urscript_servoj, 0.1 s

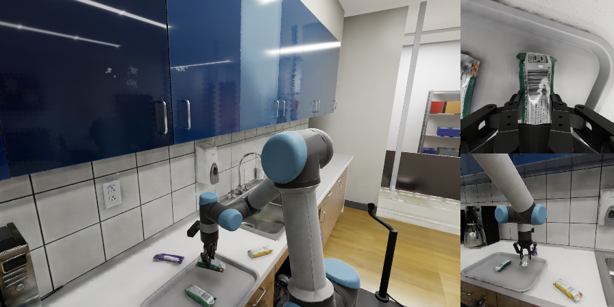R joints -193 -78 124 -136 -90 -31, 479 25 63, -1 0 -100, 30 -95 0, 31. Camera -75 666 727, 56 -80 -23, -82 -57 0
servoj([-3.3738, -1.3535, 2.1624, -2.3736, -1.5714, -0.5349])
rq_move(162)

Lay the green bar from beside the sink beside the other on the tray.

servoj([-3.2947, -1.4059, 2.2520, -2.4192, -1.5721, -0.2365])
rq_move(255)
